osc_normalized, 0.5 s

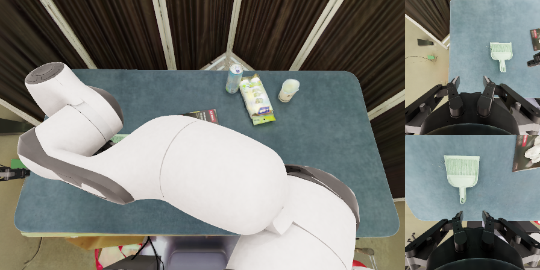R 390 285 196, -23 -1 -97, 4 -100 0, 50. L 333 517 244, 26 1 -97, 4 -100 0, 60. Camera 228 -4 838, 37 1 -93, 4 -100 0

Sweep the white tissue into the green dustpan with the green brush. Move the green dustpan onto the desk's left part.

done
